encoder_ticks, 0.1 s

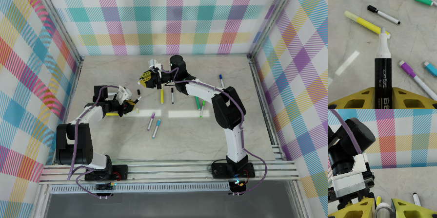R joints 35 121 89 22 -60 -2, 377 124 242, -8 99 -8, 99 7 -10, 14. L joints 0 82 41 -12 48 38, 322 183 117, 40 -74 -54, -84 -53 10, 14. Camera -188 32 982, 48 -1 -88, -2 -100 0
2443,3423,3064,2303,1360,2024,14,2050,2976,2520,1906,2590,2480,14

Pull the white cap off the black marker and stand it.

2476,3471,3143,2148,1494,1971,0,2073,3082,2657,1724,2549,2643,0
